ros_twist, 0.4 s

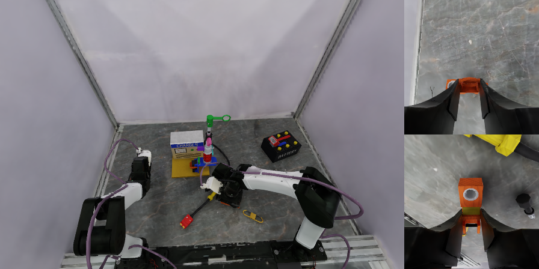R 200 -78 38, 4 14 -99, 94 -35 -1, 28. L 350 365 57, 70 33 -63, 15 -93 -33, 34. Camera -123 67 893, 65 -2 -76, -5 -100 -2

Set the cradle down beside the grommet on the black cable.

right_twist: {linear: {x: 0.002, y: 0.007, z: -0.053}, angular: {x: 0.00, y: 0.00, z: 0.06}}
right_gripper: {position: 0.000}
left_twist: {linear: {x: 0.006, y: -0.021, z: -0.002}, angular: {x: -0.07, y: -0.48, z: 0.34}}
left_gripper: {position: 0.000}
